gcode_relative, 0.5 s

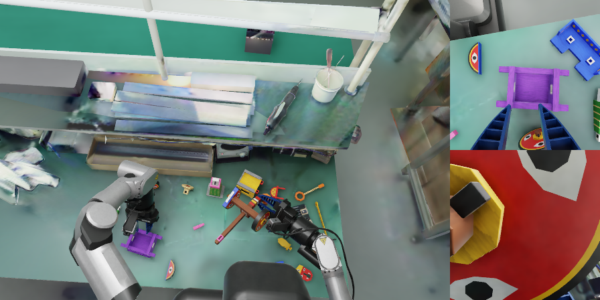R 437 -84 202, 61 76 -21, 59 -27 76, 20. L 306 358 150, -47 7 -88, 15 99 0, 35. Camera 57 56 1356, 45 1 -89, 6 -100 2

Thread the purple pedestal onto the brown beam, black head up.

T1 G91 G1 X0.0 Y0.0 Z0.0 A0.0 B0.0 C0.0 S6.6
T2 G91 G1 X-11.0 Y54.6 Z-49.6 A-0.8 B1.1 C-4.8 S34.7
